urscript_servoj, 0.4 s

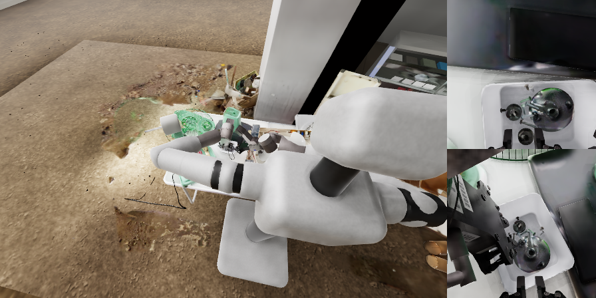R joints 52 3 -89 -75 60 38 -10, 383 227 46, 25 62 -75, 91 -41 -3, 10. L joints -36 63 63 -108 -115 42 56, 382 299 26, 26 2 -96, -5 -100 -4, 23. Camera -181 208 891, 54 10 -84, 18 -98 0
servoj([0.9052, 0.0509, -1.5465, -1.3042, 1.0443, 0.6568, -0.1793]) # right
rq_move(217) # right
servoj([-0.6302, 1.1065, 1.1079, -1.8831, -2.0066, 0.7376, 0.9812]) # left
rq_move(171) # left

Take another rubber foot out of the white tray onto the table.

rq_move(221) # right
servoj([-0.6449, 1.0686, 1.1134, -1.8621, -2.0571, 0.7363, 1.0614]) # left
rq_move(166) # left
